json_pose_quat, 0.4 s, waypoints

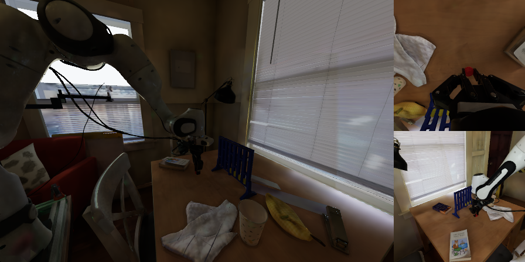R 606 -105 80, 1 -1 -100, 48 88 -1, 30. Camera 196 -511 453, 69 69 -24, 71 -71 0
{"arm": {"position": [0.606, -0.105, 0.080], "rotation": [0.008, 0.248, 0.969, -0.005], "gripper": 0.030}}

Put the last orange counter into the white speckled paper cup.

{"arm": {"position": [0.567, -0.252, 0.141], "rotation": [-0.003, 0.237, 0.971, 0.003], "gripper": 0.000}}
